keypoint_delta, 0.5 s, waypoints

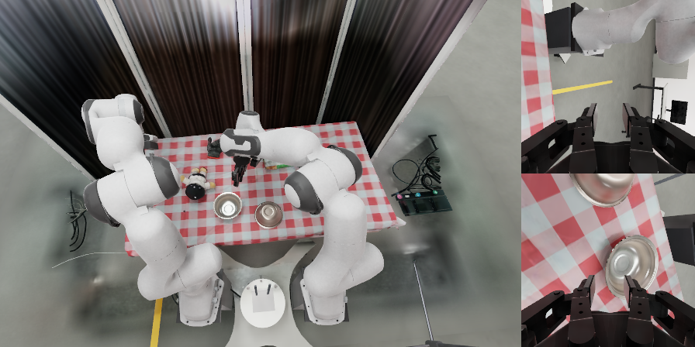R -101 1140 571, -18 88 -44, -34 -47 -81, 35. L -453 956 455, 13 50 -86, 5 -87 -49, 30. Camera 1264, 0 88 47, 100 0 0

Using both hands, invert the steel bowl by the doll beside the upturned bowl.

R496517493500503509492501503 L500500501501495497500503502
